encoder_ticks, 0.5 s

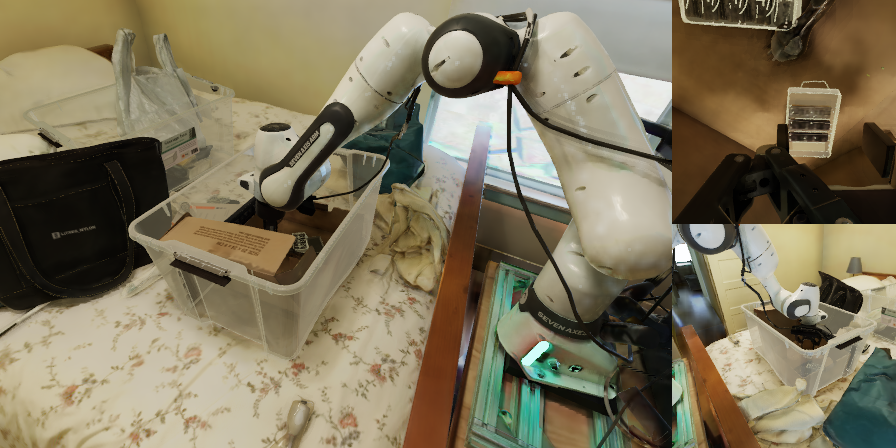R joints -10 47 9 -102 -3 151 -40, 666 -3 61, 7 8 -99, -63 78 1, 56. Camera 211 571 716, 32 -72 -62, -89 -45 5
1939,2585,2146,887,2011,3768,1598,56

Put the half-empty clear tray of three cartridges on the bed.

1962,2614,2124,918,1995,3761,1612,57
